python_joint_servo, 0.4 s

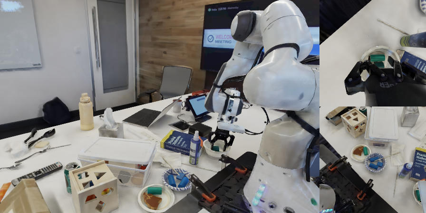R joints -49 48 3 -119 14 158 -15, 366 -348 49, 0 20 -98, 72 68 14, 67. Camera -105 556 632, 69 -65 -33, -68 -74 3
arm.servo_j([-0.850, 0.837, 0.054, -2.069, 0.245, 2.753, -0.259])
arm.gripper.move(0.067)

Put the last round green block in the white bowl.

arm.servo_j([-0.870, 0.843, 0.073, -2.073, 0.252, 2.786, -0.285])
